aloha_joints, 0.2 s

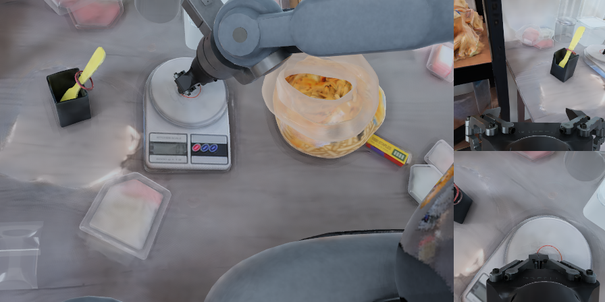R joints -142 -79 87 91 140 -28 38, 491 70 44, 24 18 -95, 59 -81 0, 2. L joints 97 -70 -88 -114 -10 29 71, 300 446 108, 75 -32 -58, -38 -93 2, 103. Camera 6 195 853, 40 -22 -89, -8 -98 20
[1.687, -1.218, -1.534, -1.986, -0.167, 0.504, 1.244, 1.00, -2.472, -1.375, 1.525, 1.585, 2.445, -0.493, 0.660, 0.02]

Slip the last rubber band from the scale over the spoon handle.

[1.687, -1.218, -1.534, -1.986, -0.167, 0.504, 1.244, 1.00, -2.455, -1.377, 1.531, 1.589, 2.469, -0.510, 0.672, 0.00]
